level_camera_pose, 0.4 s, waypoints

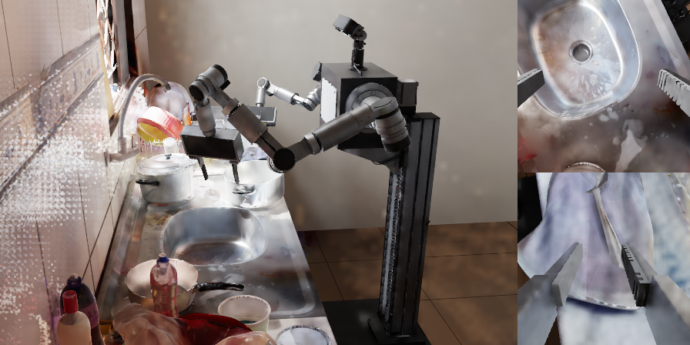R -13 764 2495, -10 77 -63, -99 0 16, 32. L -108 575 1533, 14 90 40, 94 0 -34, 90. Camera 828, 0 34 94, 100 0 0
R497691874490577437401500516032 L473644633514590540594500466090

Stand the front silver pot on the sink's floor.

R494674848466580451417500556050 L473644633514590540594500467092
